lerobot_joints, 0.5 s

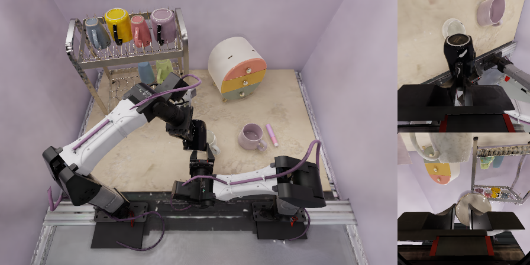R joints 84 99 56 -29 74 -106, 202 -6 179, 96 -1 -26, 2 100 4, 33. L joints -42 90 94 -69 11 -32, 214 42 239, 17 -43 -89, -26 -89 38, 14. Camera -114 10 858, 49 -1 -87, 0 -100 1
{"right_j1.pos": 84.2, "right_j2.pos": 99.0, "right_j3.pos": 55.6, "right_j4.pos": -29.2, "right_j5.pos": 74.0, "right_j6.pos": -106.0, "right_grip.pos": 37, "left_j1.pos": -42.0, "left_j2.pos": 89.6, "left_j3.pos": 94.3, "left_j4.pos": -68.8, "left_j5.pos": 11.3, "left_j6.pos": -32.0, "left_grip.pos": 16}

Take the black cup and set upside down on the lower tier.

{"right_j1.pos": 93.5, "right_j2.pos": 109.9, "right_j3.pos": 65.4, "right_j4.pos": -61.6, "right_j5.pos": 70.6, "right_j6.pos": -70.3, "right_grip.pos": 38, "left_j1.pos": -39.2, "left_j2.pos": 92.0, "left_j3.pos": 99.9, "left_j4.pos": -68.8, "left_j5.pos": 4.4, "left_j6.pos": -32.6, "left_grip.pos": 0}
